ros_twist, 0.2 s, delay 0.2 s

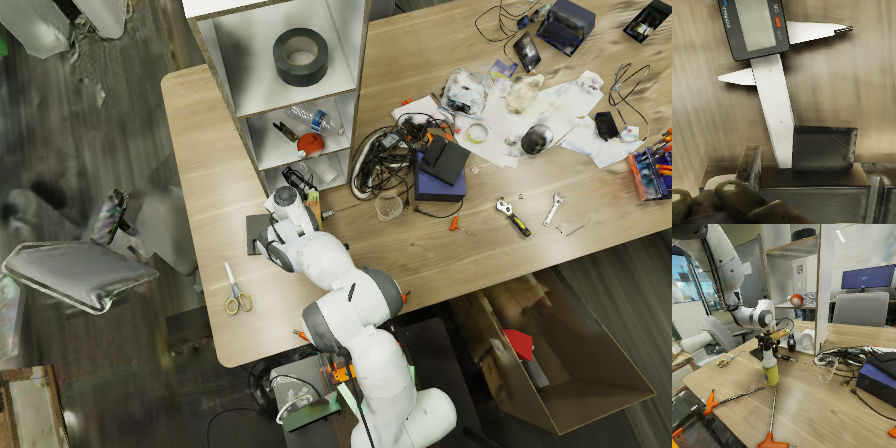R 635 153 27, -1 2 -100, -99 14 1, 80. Camera 239 118 1427, 26 -8 -96, -25 -97 2

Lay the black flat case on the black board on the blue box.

twist: {linear: {x: 0.000, y: 0.011, z: -0.026}, angular: {x: -0.01, y: 0.01, z: 0.00}}
gripper: {position: 0.080}
